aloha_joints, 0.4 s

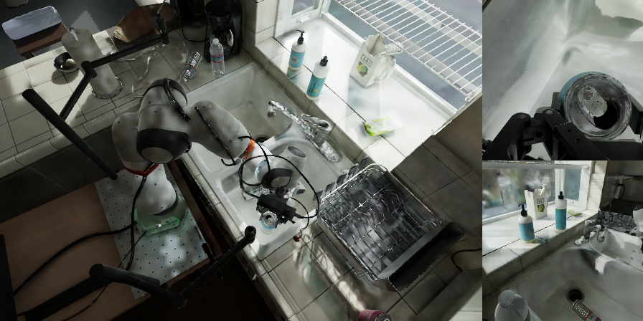R joints -10 7 -19 -139 -31 128 -39, 325 -290 -56, -41 -30 -86, -55 83 -3, 64. Camera 86 -480 1013, 23 41 -88, 87 -50 0
[-0.179, 0.114, -0.334, -2.418, -0.545, 2.233, -0.689, 0.73]

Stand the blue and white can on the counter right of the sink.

[-0.167, 0.096, -0.334, -2.423, -0.517, 2.199, -0.720, 0.73]
